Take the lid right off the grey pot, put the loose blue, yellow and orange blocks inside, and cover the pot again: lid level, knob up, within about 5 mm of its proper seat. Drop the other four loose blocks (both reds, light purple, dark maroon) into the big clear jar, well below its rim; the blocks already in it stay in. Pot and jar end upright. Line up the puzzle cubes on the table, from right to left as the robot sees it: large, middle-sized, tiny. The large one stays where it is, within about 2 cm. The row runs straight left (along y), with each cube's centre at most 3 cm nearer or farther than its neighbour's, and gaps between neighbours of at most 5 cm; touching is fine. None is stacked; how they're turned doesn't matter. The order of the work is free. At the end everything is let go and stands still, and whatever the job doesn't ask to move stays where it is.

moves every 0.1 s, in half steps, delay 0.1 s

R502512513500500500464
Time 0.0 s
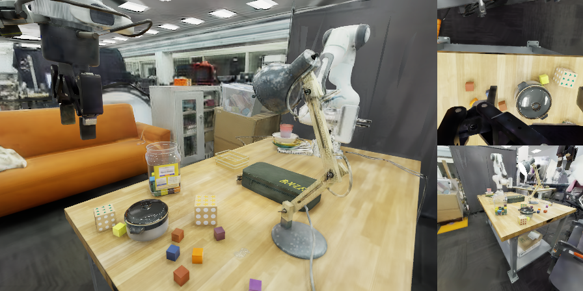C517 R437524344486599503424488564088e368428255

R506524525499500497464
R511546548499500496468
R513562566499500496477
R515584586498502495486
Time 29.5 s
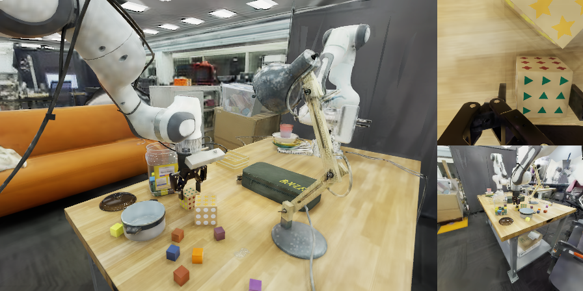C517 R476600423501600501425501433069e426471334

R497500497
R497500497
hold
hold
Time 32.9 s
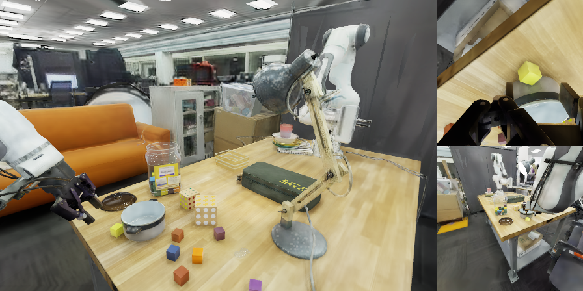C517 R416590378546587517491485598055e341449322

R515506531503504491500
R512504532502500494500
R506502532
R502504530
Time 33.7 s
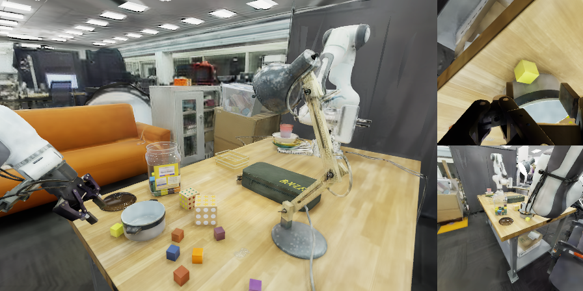C517 R418591382550585518493483598055e335455323

hold
R497500497
R494500498
R494500498
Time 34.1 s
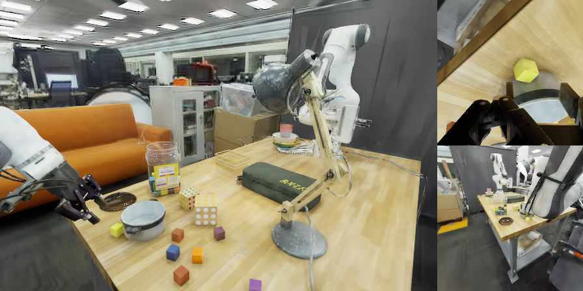C517 R419591382551584518492484598055e334456324

R494500498
R494500498
R494500498
R494500498
R494500498
R496500499
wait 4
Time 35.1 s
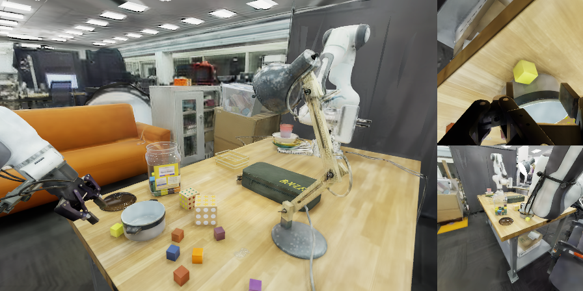C517 R418591382550585518492484598055e334456324

R501500496
R504500495
R503500497
hold
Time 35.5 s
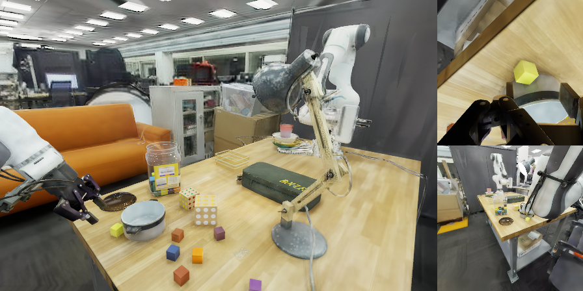C517 R418591382550585518492484598055e335455324

hold
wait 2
R513522505
R523544508
R535562514
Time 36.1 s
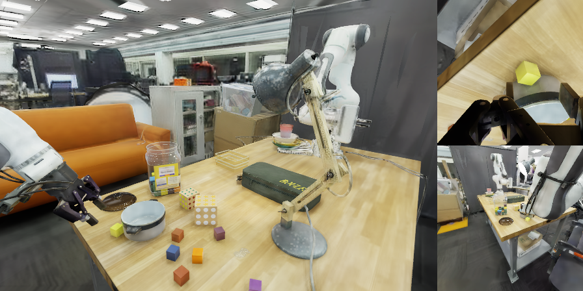C517 R418592381550585517492485598055e336456326

R545570522
R544564526
R540560525
R526546517
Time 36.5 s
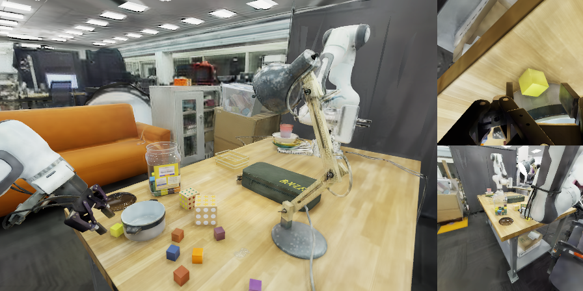C517 R423600382548586518493483598055e348458335

R513536511
R504526506
R502522505
R503520503497498497460
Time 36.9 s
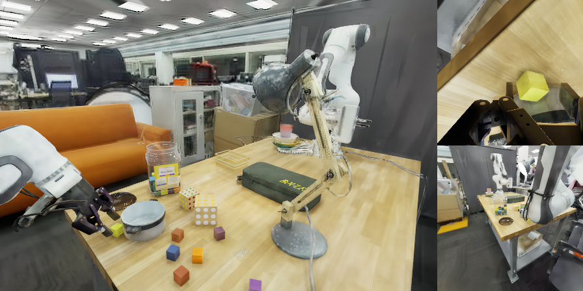C517 R425603384548586518493483598055e351460339

R506518502497500497460
R506518500497500497460
R504514499499500497460
R503510499501502498467
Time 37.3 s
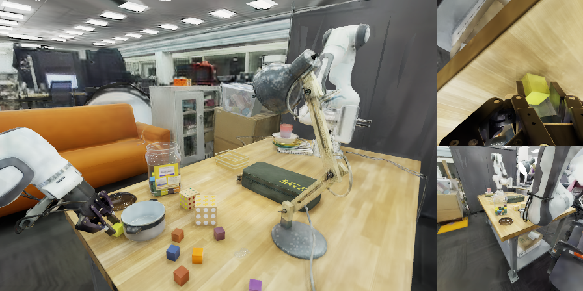C517 R425604384549585518492484598033e351461340

R501510498500502500468
R499510497500502500468
R499508497
R499508497
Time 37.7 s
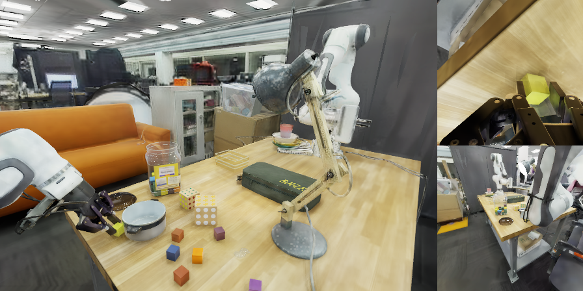C517 R426604385550585518492484598032e351462340

R499508497
R499508497
R499508497
R499508497
R499508497
R499508497
R499508497
R499508497
R499508497
R499508497
R499508497
R499508497
R499508497
R499508497
R499508497
R499508497497502501514
R499508497497502501513
R499508497497502501513
R499506497500502500506
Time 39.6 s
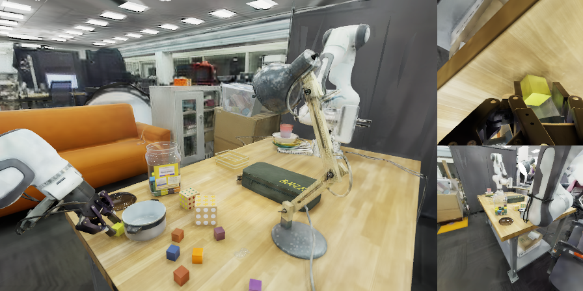C517 R426605384550585518492484598046e350463341

hold
R496496499
R496494501
R496494501
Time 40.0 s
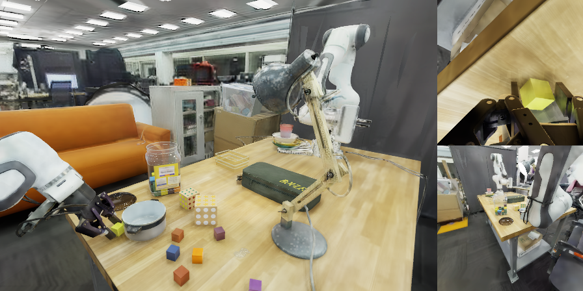C517 R426606384550585517492484598045e350464341

R498494499
R498494499
R500494500
R500494500494510511500
R499496502488520521500
R497496508486528529500
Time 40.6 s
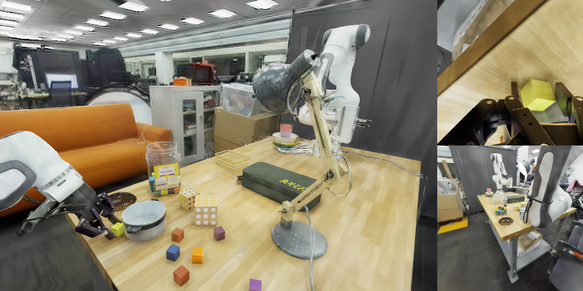C517 R426606384549586515495486599045e349464341

R492496512484532533500
R491500514487532531500
R492502512486532529500
R497502509491522520500
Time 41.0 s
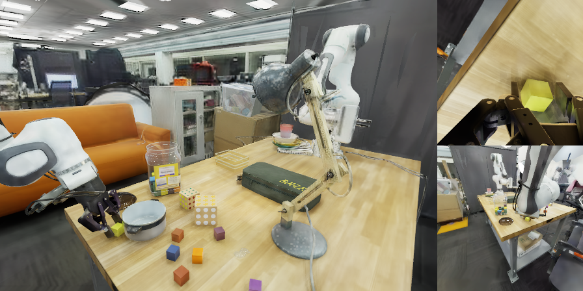C517 R425606384536593501512495599045e346461338

R499502508494512511500
R501504504496504505500
R499506502
R501506503497500501460
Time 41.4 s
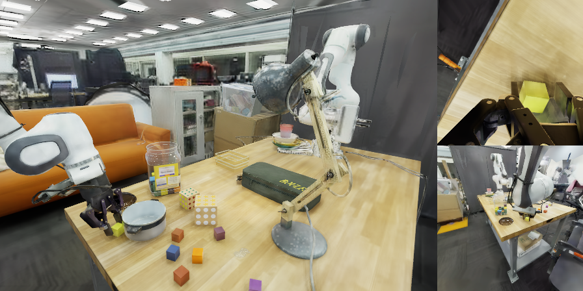C517 R425606385529596496519498598045e347461338

R503504503498500499460
R503504503500500500460
R505504504500500500468
R506504502500500500473
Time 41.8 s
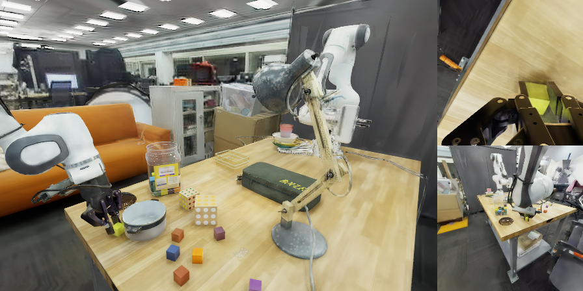C517 R425606385529596495519499598028e347461338

R506504502500500500473
R504504501498500499473
R504504501
R503504499
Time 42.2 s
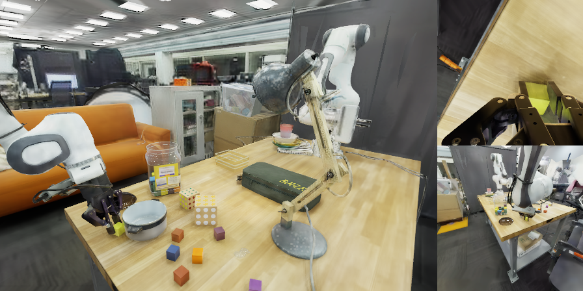C517 R425606386529596495519499598028e347461338

hold
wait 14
R496486499
R489468500
R482440502
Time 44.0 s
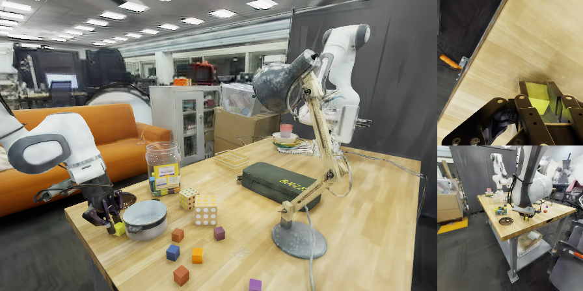C517 R425606386529596495519500598028e347461338

R471416503
R482410504504492501490
R494414498503484503490
R530432493502474507490
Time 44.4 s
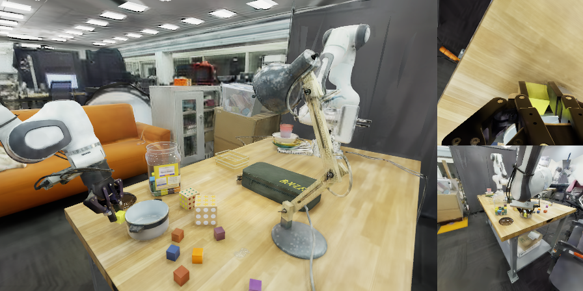C517 R426596389532594495517500599028e344459334

R560444491501466509490
R586458496503460510490
R601464503504456508490
R590480508506456508490
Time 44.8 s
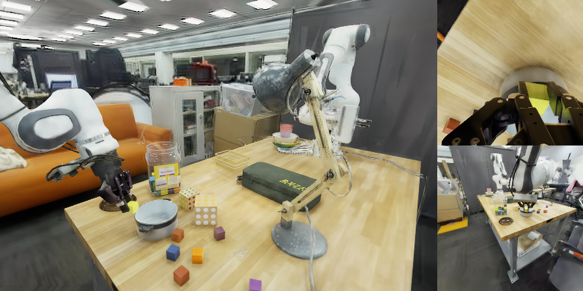C517 R437590389533594497502502600028e350454333

R574492517506458508490
R539522522507468509490
R514546522508476507490
R493558521507484505490
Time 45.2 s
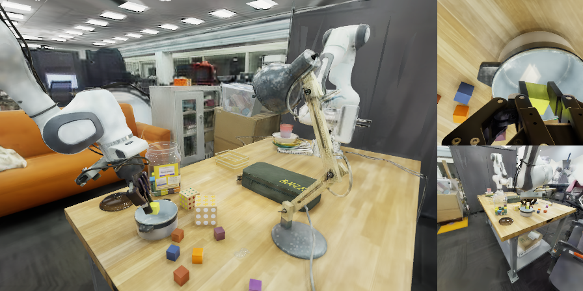C517 R452593389530595502484503599028e367452338

R485562518508488503490
R488552515506492500490
R495542513505494498490
R500522513505496498490
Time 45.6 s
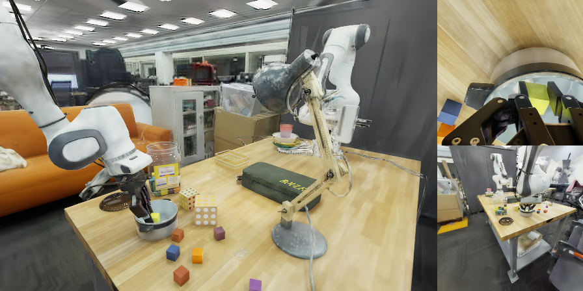C517 R450602389528596504481502598028e374455341

R500506513505496498490
R496506505
R495506502
R495506502
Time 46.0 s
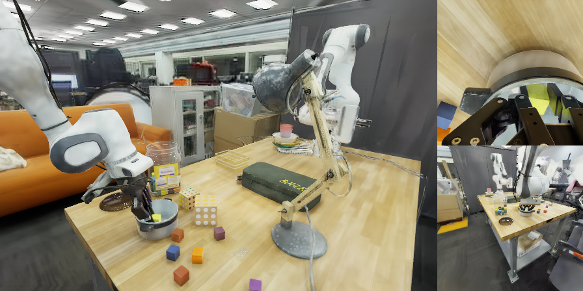C517 R451602391528596505481500598027e375456342

R495506502
R496506501503498499514
R494506500501498498509
R494506500501498498509
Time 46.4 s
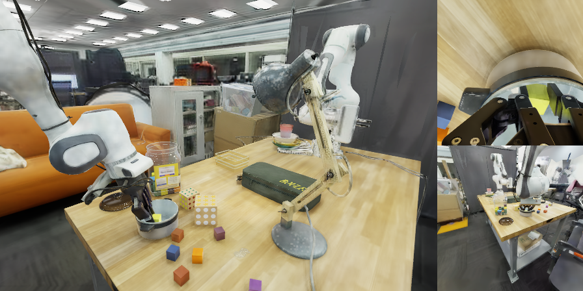C517 R451602391528596506480499598031e376456342

R494504498
R497502497
R497502497
R497502497
R497502497
R497502497
R497502497
R497502497
R497502497
R497502497
R497502497
R497502497
R497502497
R497502497
R497502497
R497502497
R497502497
R497502497
R497502497
R497502497
R497502497
R495498496497498516500
R493492495493496533500
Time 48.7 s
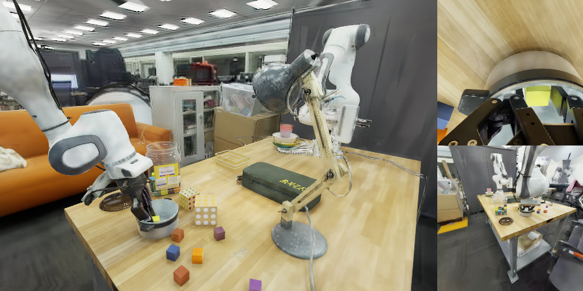C517 R451603391529596507479499598036e377456342

R489488494487492555500
R486482491485490569500
R482480490485488569500
R480476491486488565500
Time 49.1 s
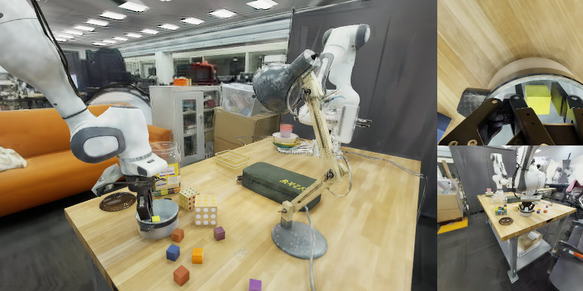C517 R449604390504600500477501597036e385454340

R475474498491492544500
R472476501496494524500
R468482500497496509500
R463484496499496504500
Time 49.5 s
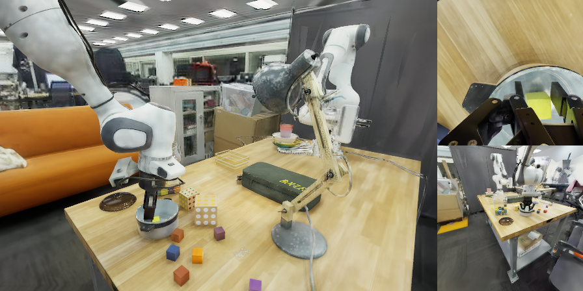C517 R446603389481598496474499597036e394454339

R465484490
R469480485
R469478481
R469476481
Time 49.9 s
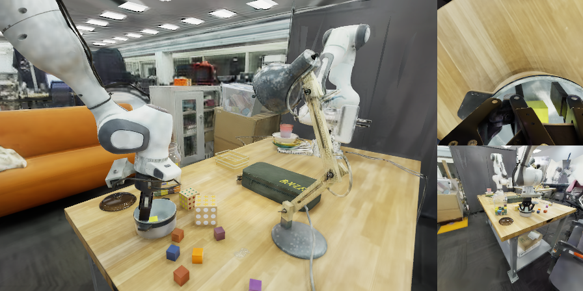C517 R443604389480598495473499596036e394454339

R468474482
R468474482
R474474484
R479474486
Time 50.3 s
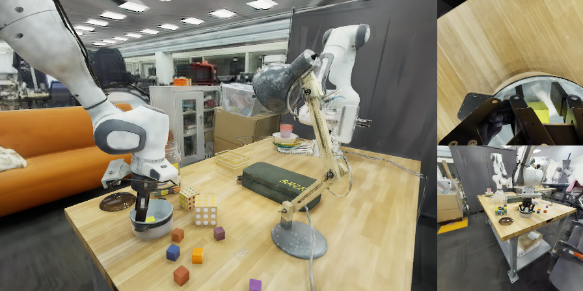C517 R441604389480598495472499596036e393454338

R483474488
R485474488
R485474488
R487474489
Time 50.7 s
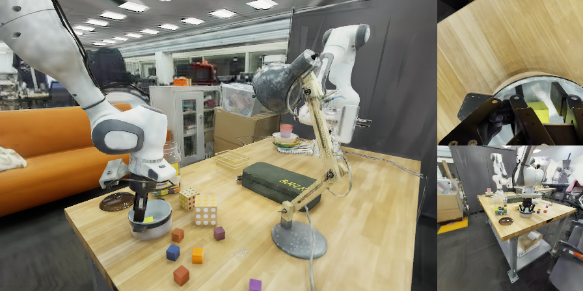C517 R440604388480598495472499596036e393453338

R492478493
R498484493
R504492495
R508500496
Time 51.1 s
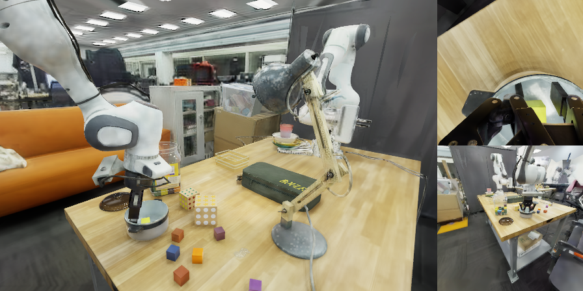C517 R438600387480598496473498596036e392450335

R507504498
R506506500
R506506502
R504506501
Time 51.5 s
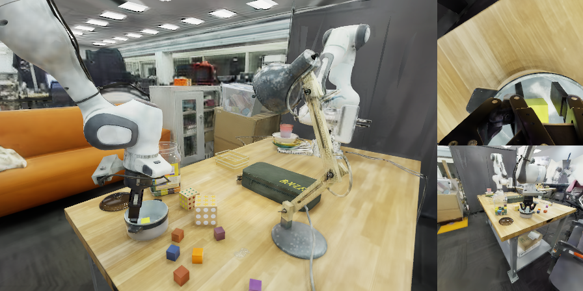C517 R438600387480598496473498596036e392449335

R503506503
R503506503
R503506503
R503506503
R505504504
R504502506
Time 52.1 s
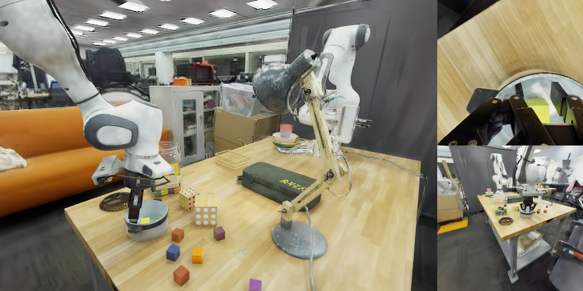C517 R438600386480598495473499596036e391450335

R502500505
hold
hold
hold
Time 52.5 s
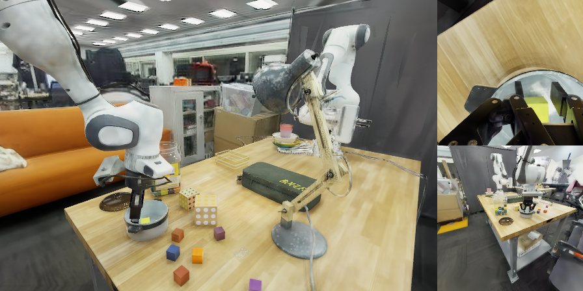C517 R439601387481598496473499596036e391450336

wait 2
R504480501
R510462501
R516432503
R517408506
R528406493500512500510
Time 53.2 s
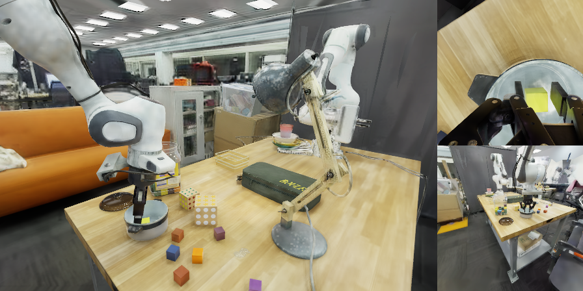C517 R442597388482598494473501596036e391449334

R536416476501524496510
R554442449503536492507
R567464424502544488500
R578486404501550485500
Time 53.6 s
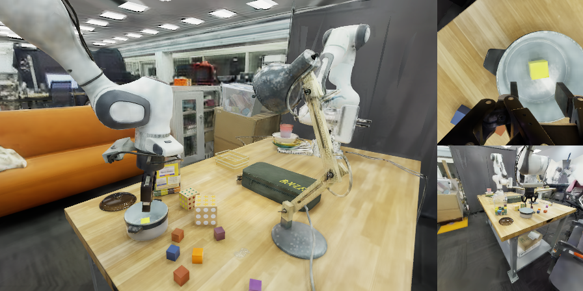C517 R451586386486599496485501599046e392444329

R586500399502554482500
R577510406504552482500
R569516416505548485500
R553522434506542487500
